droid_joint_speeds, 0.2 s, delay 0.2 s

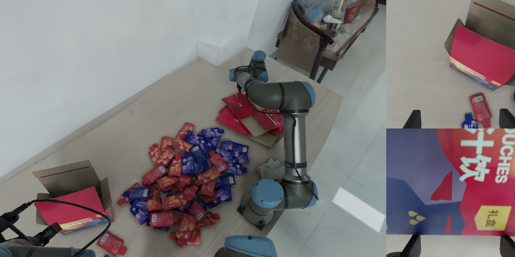R joints -133 -138 -67 -54 94 -203, 524 -947 44, 17 -6 -98, 33 94 0, 88. L joints -45 -54 -109 -85 72 41, 377 369 421, 48 0 -87, 0 -100 0, 88. Camera -26 174 1097, 42 -46 -78, -73 -68 0

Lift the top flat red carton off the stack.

[-0.02, 0.11, -0.22, 0.10, 0.00, -0.02, 0.00, 0.00, 0.00, 0.00, 0.00, 0.00, 0.00, 0.00]
